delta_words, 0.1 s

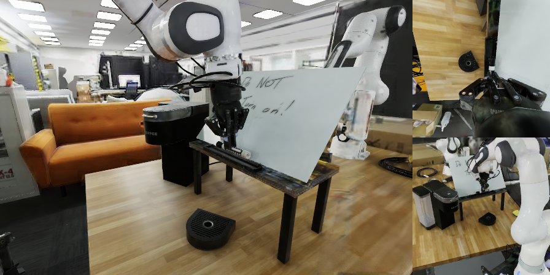R 63 163 516, 11 99 8, 80 -14 58, 13. Camera 405, 0 28 96, 100 0 0

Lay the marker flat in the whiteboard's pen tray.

R right 1 down 10 away 2 tipaway 0 close 13
